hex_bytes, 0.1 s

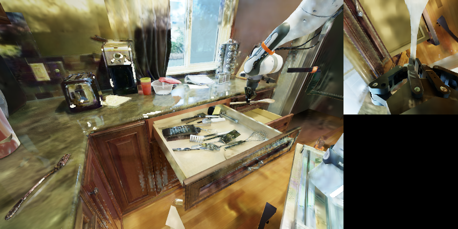R 536 369 855, 7 99 10, -4 10 -99, 11. Camera 336, -1 48 88, 100 3 0

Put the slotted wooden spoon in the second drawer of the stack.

86E7C884A8218177E7FED
